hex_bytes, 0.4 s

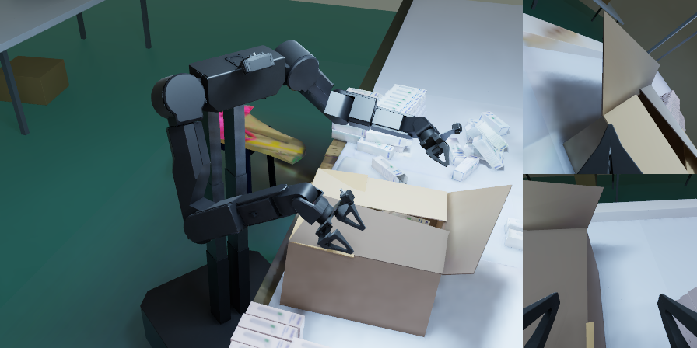R 243 936 1072, 78 50 -37, -43 0 -90, 99. L 601 972 1484, 24 24 -94, -64 -69 -34, 0. Base. Camera 1266, 0 56 83, 100 0 0

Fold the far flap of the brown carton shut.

800800800800800800001800800800800800800FFF84D8587DE
